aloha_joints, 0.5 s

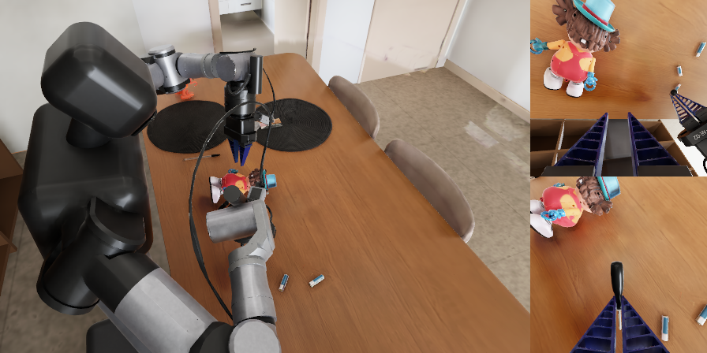R joints -51 -62 53 -135 -57 63 -64, 318 -51 137, 29 50 -82, 83 -55 -4, 9. L joints -67 64 -39 -102 102 97 18, 337 147 230, -12 -28 -95, 31 -92 23, 29. Camera 147 -581 931, 24 65 -72, 93 -36 -1
[-1.165, 1.112, -0.681, -1.780, 1.777, 1.685, 0.314, 0.28, -0.888, -1.084, 0.921, -2.352, -0.986, 1.105, -1.118, 0.08]

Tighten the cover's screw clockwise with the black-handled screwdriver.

[-1.243, 1.015, -0.762, -1.617, 1.903, 1.604, 0.090, 0.29, -0.738, -1.116, 0.885, -2.384, -0.870, 0.792, -1.238, 0.00]
